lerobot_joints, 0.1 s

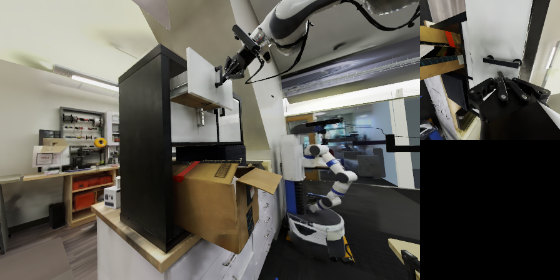R joints 3 -15 -4 -107 1 152 88, 665 -18 679, 87 0 -50, 50 -1 87, 0. Camera 380 524 370, 57 -82 5, -82 -57 -5
{"j1.pos": 2.8, "j2.pos": -15.2, "j3.pos": -4.2, "j4.pos": -106.8, "j5.pos": 0.6, "j6.pos": 152.3, "j7.pos": 88.5, "grip.pos": 0}

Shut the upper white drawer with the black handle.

{"j1.pos": 2.8, "j2.pos": -15.0, "j3.pos": -4.2, "j4.pos": -106.8, "j5.pos": 0.5, "j6.pos": 152.6, "j7.pos": 88.4, "grip.pos": 0}
